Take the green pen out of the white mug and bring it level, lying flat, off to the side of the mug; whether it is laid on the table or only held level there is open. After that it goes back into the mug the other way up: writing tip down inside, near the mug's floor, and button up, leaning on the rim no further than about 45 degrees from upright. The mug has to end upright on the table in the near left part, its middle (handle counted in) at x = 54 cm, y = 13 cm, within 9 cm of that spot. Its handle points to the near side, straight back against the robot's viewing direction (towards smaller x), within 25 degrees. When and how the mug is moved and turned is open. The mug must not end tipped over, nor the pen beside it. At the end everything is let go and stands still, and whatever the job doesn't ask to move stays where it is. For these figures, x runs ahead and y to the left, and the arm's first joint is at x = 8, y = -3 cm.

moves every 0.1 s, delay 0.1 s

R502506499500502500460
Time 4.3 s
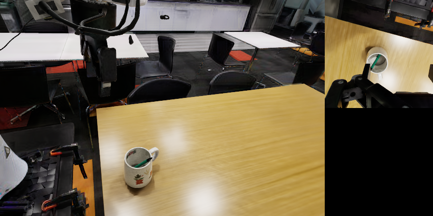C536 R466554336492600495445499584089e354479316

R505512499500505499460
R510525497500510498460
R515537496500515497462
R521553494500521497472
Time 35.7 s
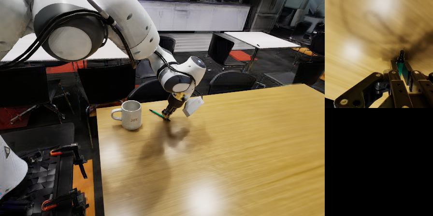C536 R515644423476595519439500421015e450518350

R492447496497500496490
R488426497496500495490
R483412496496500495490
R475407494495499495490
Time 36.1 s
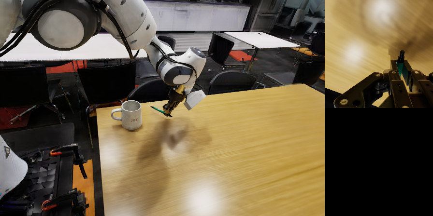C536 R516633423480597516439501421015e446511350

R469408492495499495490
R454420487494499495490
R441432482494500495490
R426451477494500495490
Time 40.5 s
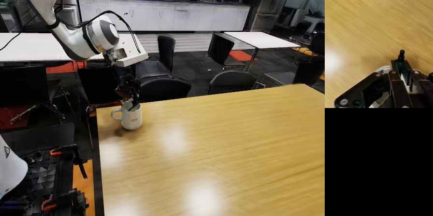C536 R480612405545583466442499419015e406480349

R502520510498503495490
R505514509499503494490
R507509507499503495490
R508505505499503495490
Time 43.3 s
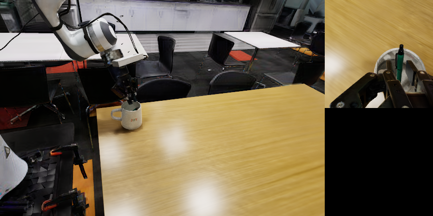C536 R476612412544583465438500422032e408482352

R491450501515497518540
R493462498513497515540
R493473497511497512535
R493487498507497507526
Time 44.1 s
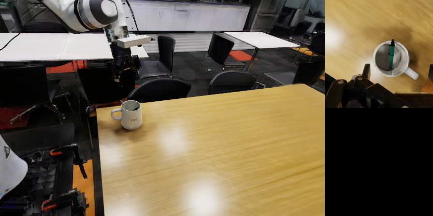C536 R473595413526594478438499422089e392476345

R497503500503497502500
R498501499502498501500
hold
hold
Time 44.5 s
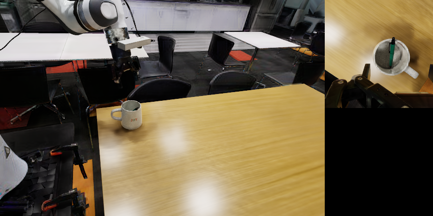C536 R472596413525595480439500420089e391476345

hold
hold
hold
hold
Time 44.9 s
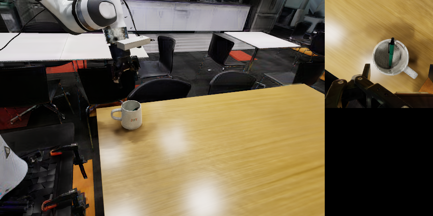C536 R472595413526595481440500420089e390476345

hold
hold
hold
hold
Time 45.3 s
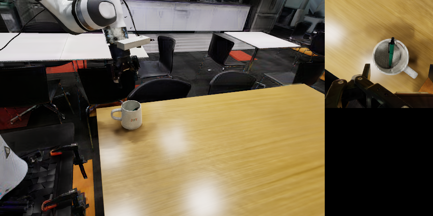C536 R472595413526595481440500420089e390476345

hold
hold
hold
hold
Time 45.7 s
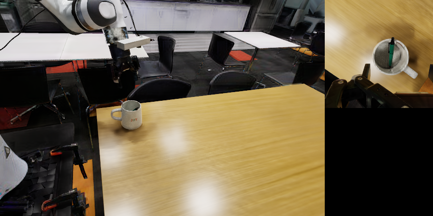C536 R472595413526595481440500420089e390476345

hold
hold
hold
hold
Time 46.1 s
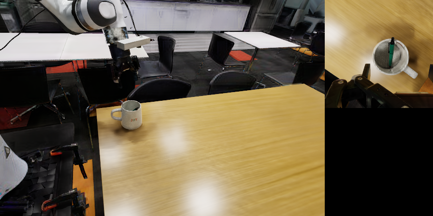C536 R472595413526595481440500420089e390476345

hold
hold
hold
hold
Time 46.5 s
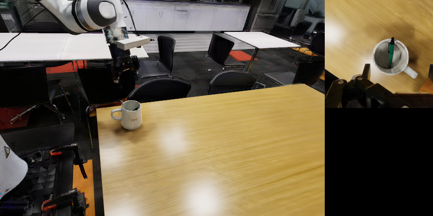C536 R472595413526595481440500420089e390476345

done
